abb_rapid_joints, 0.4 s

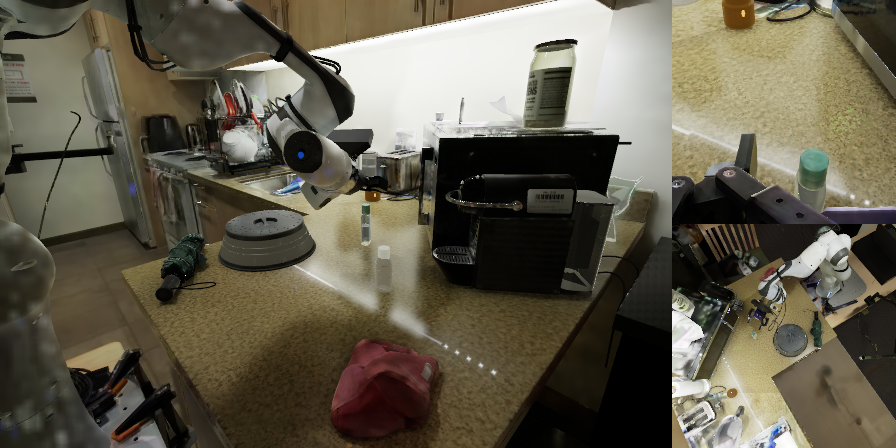R joints 20 11 -19 -121 126 151 44, 706 59 167, 83 40 -40, 44 -90 1, 88. Camera 90 -526 379, 62 70 -34, 74 -67 -4
MoveAbsJ [20.2,11.2,-18.8,-121.1,125.6,151.1,44.5], vmax, fine, tool0;
g_MoveTo 87.8;

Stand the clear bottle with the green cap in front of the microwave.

MoveAbsJ [21.0,11.0,-19.5,-121.0,123.4,151.0,47.3], vmax, fine, tool0;
